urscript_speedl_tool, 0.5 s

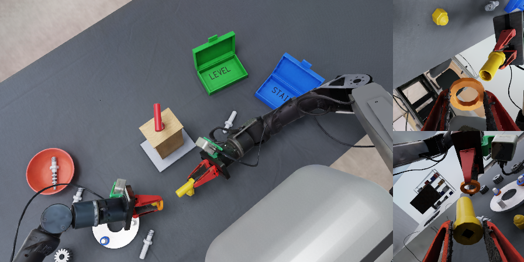R -4 790 87, -78 -11 -62, -51 69 51, 25. L -102 777 27, 87 46 16, 25 -70 67, 33. Camera 919, 0 96 28, 100 0 0

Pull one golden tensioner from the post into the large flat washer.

speedl(in_tool([-0.001, 0.000, 0.001, -0.01, 0.00, 0.00]), a=5) # right
rq_move(241) # right
speedl(in_tool([-0.013, 0.024, 0.036, -0.26, 0.14, -0.47]), a=5) # left
rq_move(203) # left
